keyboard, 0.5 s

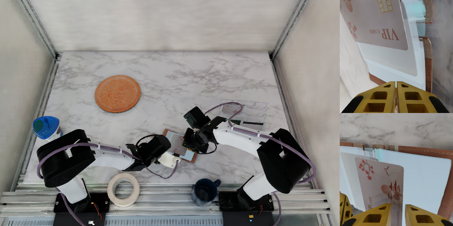R 84 912 376, -31 94 10, 88 33 -35, 12. L -13 927 390, 35 72 59, -41 69 -60, 0. Camera 944, 1 86 51, 100 -1 0

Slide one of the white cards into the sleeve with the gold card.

R> a14 f1 w5 z5
